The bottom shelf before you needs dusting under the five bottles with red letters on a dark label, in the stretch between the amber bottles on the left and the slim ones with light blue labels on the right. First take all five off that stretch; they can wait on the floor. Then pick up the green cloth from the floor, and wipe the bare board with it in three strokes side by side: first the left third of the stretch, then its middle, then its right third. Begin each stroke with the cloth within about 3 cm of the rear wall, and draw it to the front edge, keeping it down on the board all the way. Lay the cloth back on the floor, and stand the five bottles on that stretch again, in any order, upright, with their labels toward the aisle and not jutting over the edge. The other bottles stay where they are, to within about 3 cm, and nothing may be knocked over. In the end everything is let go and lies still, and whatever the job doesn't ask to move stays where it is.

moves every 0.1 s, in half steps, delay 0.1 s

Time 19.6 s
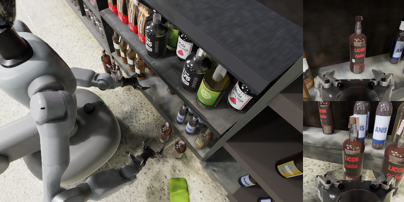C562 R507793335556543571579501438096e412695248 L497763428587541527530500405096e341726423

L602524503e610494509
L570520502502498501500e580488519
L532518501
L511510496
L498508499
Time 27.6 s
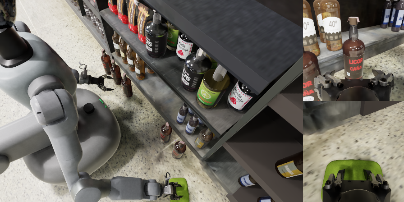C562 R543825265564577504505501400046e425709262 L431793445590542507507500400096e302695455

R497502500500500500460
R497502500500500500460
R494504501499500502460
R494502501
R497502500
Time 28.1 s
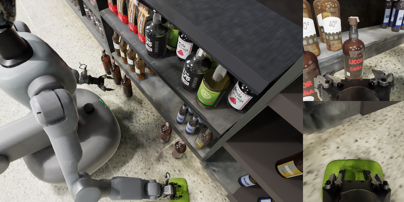C562 R543825265564577503505500400044e425709262 L431793444590542507507500400096e302695455

R499500502
hold
hold
R500500500500500500514
R500500500500500500513
R500500500500500500511
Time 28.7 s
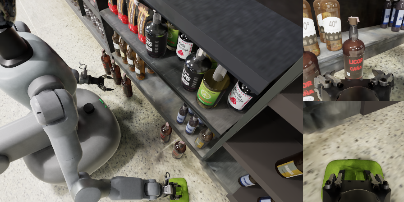C562 R543825265564577503505500400048e425709262 L431793444590542507507500400096e302695455

hold
hold
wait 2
R493500500
R488500499
R491500498500502500460
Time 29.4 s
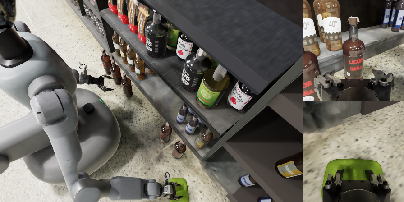C562 R542826265564577503505500400055e425709262 L431793444590542507507500400096e302695455

R500498500501502498460
R503498502501500498460
R502498501500500500460
R501500498500500500460
R501498498500500500460
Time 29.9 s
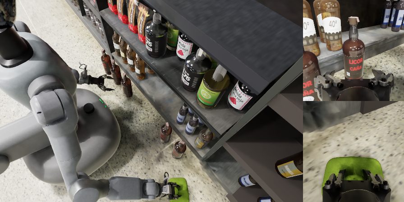C562 R541826265564577503505500400044e424708261 L431793444590542507507500400096e302695455

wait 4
R501488498
R503476500
R504466501
R503464502
R500462503501500498460
R505456504501498498460
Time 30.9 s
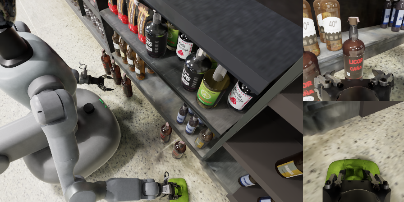C562 R541820265563577503505500400042e421705257 L431793444590542507507500400096e302695455

R498426516503492500460
R490398527503486500490
R474392558505478496490
R460400587505474496490
R438434611506472499490
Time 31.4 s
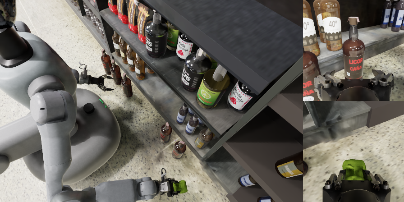C562 R535801272562578511515502401042e413695248 L431793445590542507507500400096e302695455

R431456620508474499490
R424474623507474500490
R416482624506474502490
R418482624506476502490
R417484623508476503490
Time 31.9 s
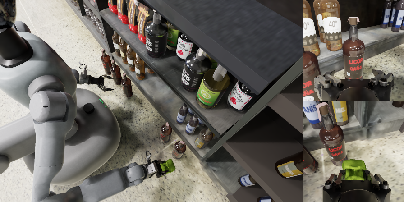C562 R518792300557577528537507407042e405688243 L431793445590542507507500400096e302695455

R416484624508476503490
R415484621508476503490
R416482624508476503490
R418484624506476505490
R430482632508480506490
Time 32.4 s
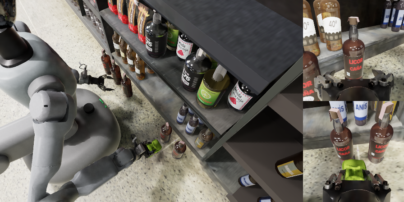C562 R498788329548576543555512417042e403687243 L431793445590542507507500400096e302695455

R440478638511482506490
R454476643514488505490
R464480643514492508490
R479478649516496509490e540570554
R489478649517500510490e548572563
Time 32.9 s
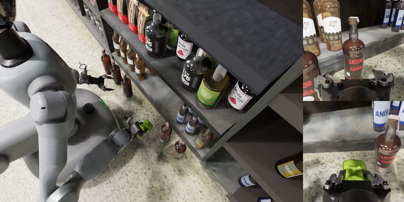C562 R487784362538575554562522425042e407699251 L431793445590542507507500400096e302695455

R496480646517502510490
R501486643518504513490
R505484645518506513490e541570595
R506484646516506515490e551560595
R502484638515502514490
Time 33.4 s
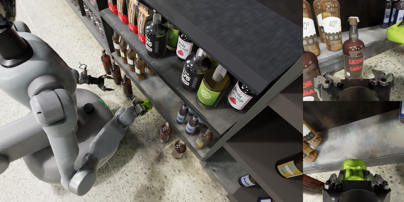C562 R488779397534570563556539427042e417716271 L431793445590542507507500400096e302695455

R502486631515502514490
R501490600512502511490
R499494569507502508490e546508539
R498500533e541498508
R501502508
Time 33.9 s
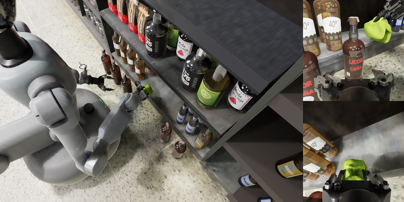C562 R489775421529566569550551430042e425724289 L431793445590542507507500400096e302695455

R500506500
hold
hold
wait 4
R517500510505500504490
R532500521510500507490
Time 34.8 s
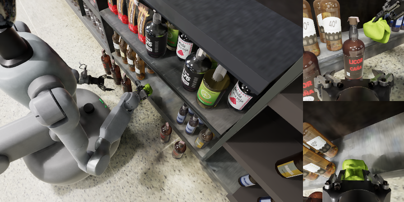C562 R489776422528566569551551431042e428724289 L431793445590542507507500400096e302695455

R564500538516502512490e566490519
R582504553521502515490e586488531
R595510563513500510490
R586520571505500506490
R566512576
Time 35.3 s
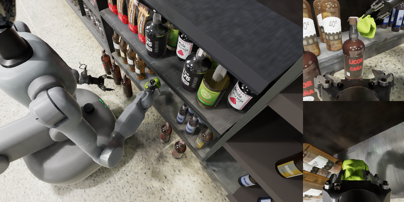C562 R507775435523558578546564438042e443722298 L431793445590542507507500400096e302695455

R550512567e561482565
R518520556e547482547
R496528549
R468540546
R458532553
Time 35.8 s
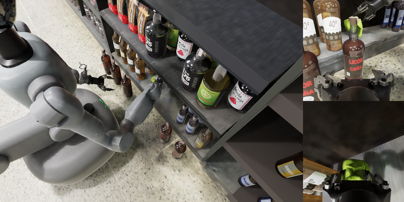C562 R515779450523558578545565439042e454720313 L431793445590542507507500400096e302695455

R454530555502498504490e504498538
R454538553504498505490e505496536
R482532514494498498490
R504524481486500492490
R527512463481500486490
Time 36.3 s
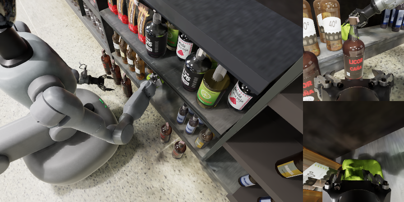C562 R508787458522559577545564438042e454720320 L431793445590542507507500400096e302695455

R533510459477500483490
R534510461473498480490e530482493
R530516460469498477490e531482498
R527514473464498471490
R522518484460498470490
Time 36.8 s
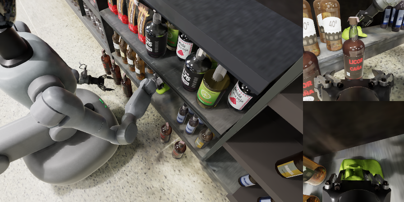C562 R518791447535571561554537425041e459716321 L431793445590542507507500400096e302695455

R509514522462498474490
R503514547465498477490
R494514572477498483490e506470614
R491516580484498491490e504462612
R498516556491498496490
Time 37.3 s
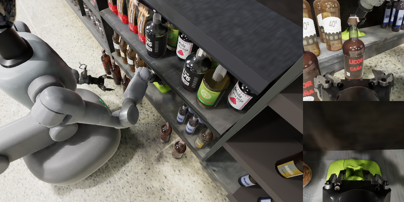C562 R522794455551577540559503419041e461712339 L431793445590542507507500400096e302695455

R495514536
R496512512
R496506502
R494504501
R494504501
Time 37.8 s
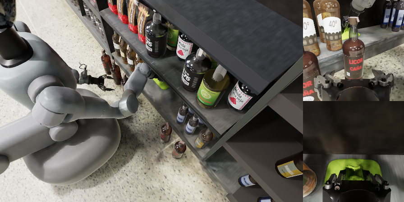C562 R523795461552577538559501419041e460709349 L431793445590542507507500400096e302695455

R494506501
R494504501
R494504501
R494504501
R496504499
R496502499
R497502500
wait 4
R481502486
R461502471
R440502453
R431498442
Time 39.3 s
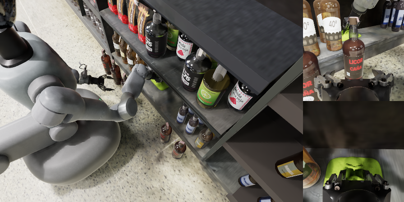C562 R516796458551577538559501419040e459711345 L431793445590542507507500400096e302695455

R423498436e495528416
R423498436e494522421
R423498436
R422500437
R432500444
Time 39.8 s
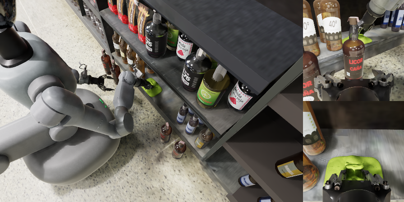C562 R496796443551577538559501419039e455718327 L431793445590542507507500400096e302695455

R442498450
R491476471
R536454492
R606454504
R648470505504502495490
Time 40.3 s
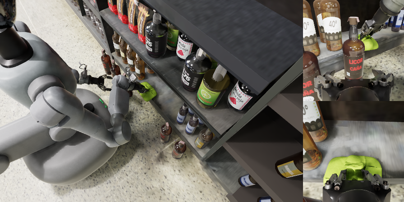C562 R490793436549578538560501420038e455719318 L431793445590542507507500400096e302695455

R672488493499504494490
R671492487498504496490
R660502496
R654512497501504496490
R612520500498504496490
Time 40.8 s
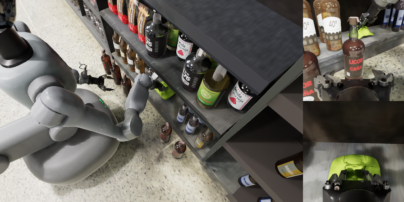C562 R525793437549577539561502420038e467711323 L431793445590542507507500400096e302695455

R572522506
R530510513
R513504502
R487502483
R468502469
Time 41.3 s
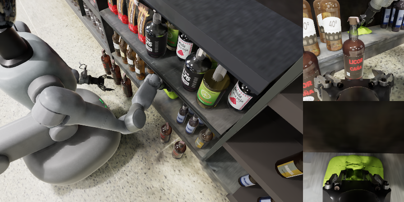C562 R537795439551577538559501420038e469708328 L431793445590542507507500400096e302695455

R441504449e494512431
R428504436e489512417
R418506432
R416506433
R416506433
